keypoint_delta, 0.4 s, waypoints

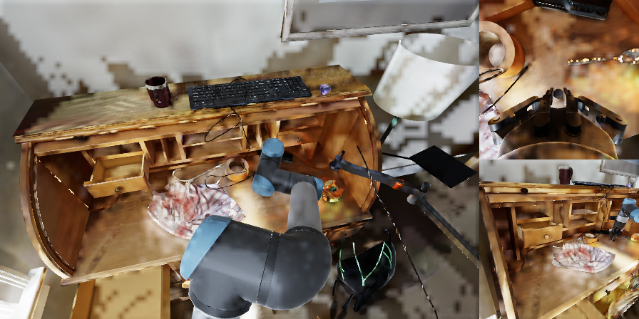R 120 825 598, 2 98 18, 99 0 -13, 22. Camera 1054, 0 74 67, 100 1 0

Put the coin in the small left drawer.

R484381410526497512483496519
